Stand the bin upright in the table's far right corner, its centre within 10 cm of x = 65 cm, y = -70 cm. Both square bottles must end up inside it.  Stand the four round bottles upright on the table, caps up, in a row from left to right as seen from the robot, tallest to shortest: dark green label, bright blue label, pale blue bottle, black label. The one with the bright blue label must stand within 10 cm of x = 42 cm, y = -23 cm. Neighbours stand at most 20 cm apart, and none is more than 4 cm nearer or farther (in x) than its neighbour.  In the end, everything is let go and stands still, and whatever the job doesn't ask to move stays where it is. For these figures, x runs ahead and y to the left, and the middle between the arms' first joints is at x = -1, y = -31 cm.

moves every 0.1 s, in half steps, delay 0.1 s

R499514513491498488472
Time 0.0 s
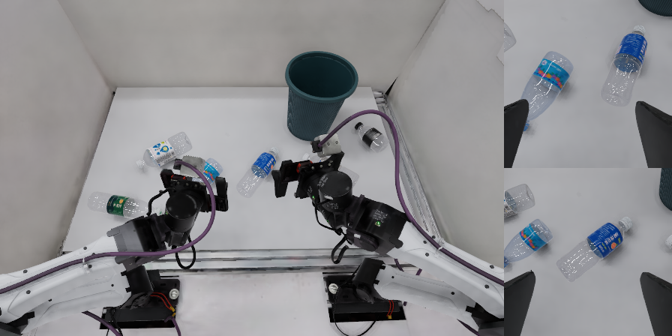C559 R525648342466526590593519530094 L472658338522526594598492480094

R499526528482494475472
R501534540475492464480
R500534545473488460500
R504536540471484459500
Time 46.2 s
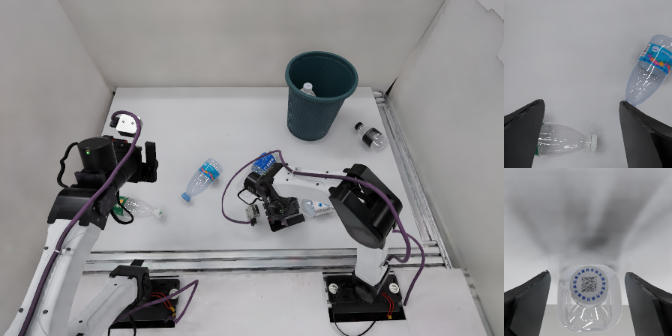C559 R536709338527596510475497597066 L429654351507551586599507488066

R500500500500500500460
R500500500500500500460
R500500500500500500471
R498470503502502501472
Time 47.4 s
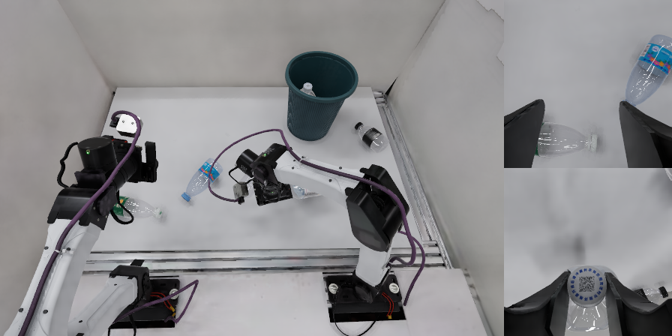C559 R524693351510596525483477596029 L429654351507551586599507488066

R436376588548522551490
R437360583549524554490
R441350581550524557490
R446338572549524558490
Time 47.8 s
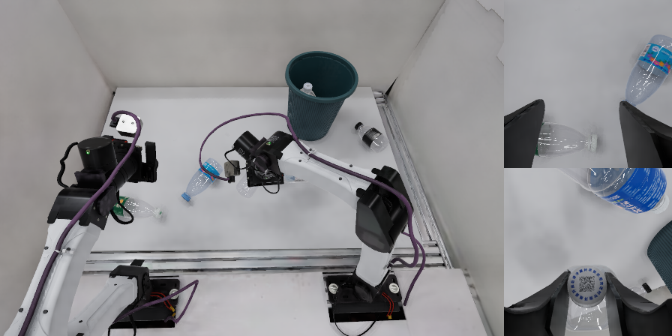C559 R516682359497592539493460592029 L429654351507551586599507488066

R462370554538518545490
R465362549537518546490
R467350546539518547490
R463328548544520555490
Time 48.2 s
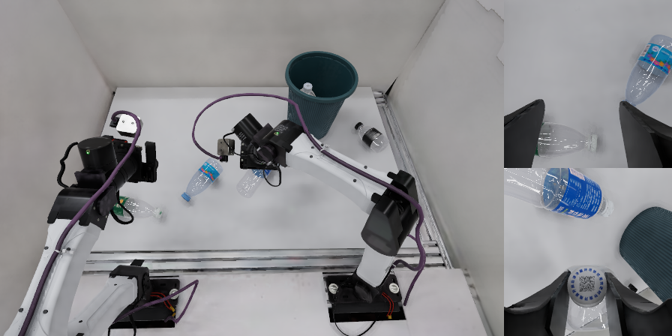C559 R510668365485584552506448585029 L429654351507551586599507488066

R471350539538516549490
R476336532540516553490
R479328527540516553490
R483352524535514545490
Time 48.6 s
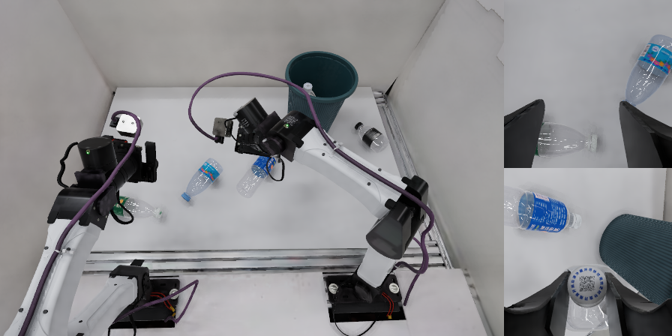C559 R507654369476574563519440578029 L429654351507551586599507488066

R485334524538514552490
R490322520539516555490
R491344518534514547490
R498326522540516553490
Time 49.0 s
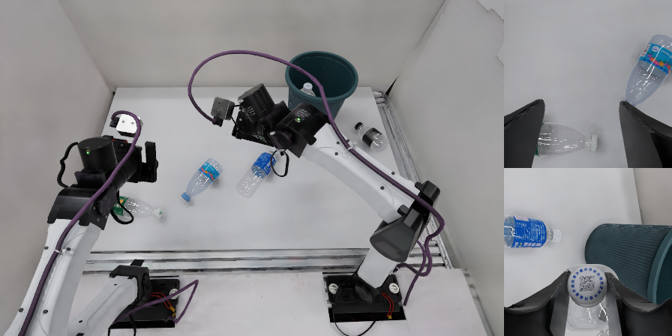C559 R505639372470563572531436570029 L429654351507551586599507488066

R509322527541518556490
R511346523534516547490
R525330539540520553490
R543324557543524552490
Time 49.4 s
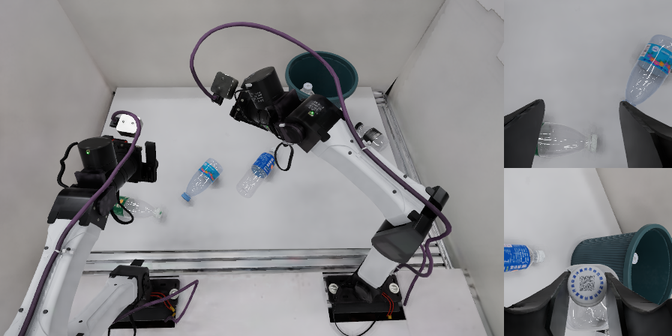C559 R504625374465550579543434561029 L429654351507551586599507488066

R541352549537522546490
R545364556536522541490
R540392560532520536490
R547400572531522533490
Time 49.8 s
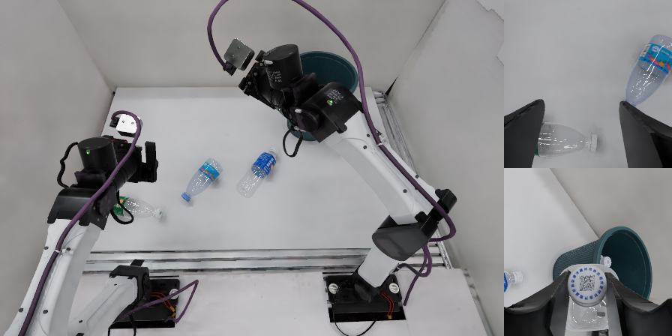C559 R510611382468535588558434547029 L429654351507551586599507488066

R539410562529520530490
R539426566525520527490
R541438567525520525490
R549440577525522525490
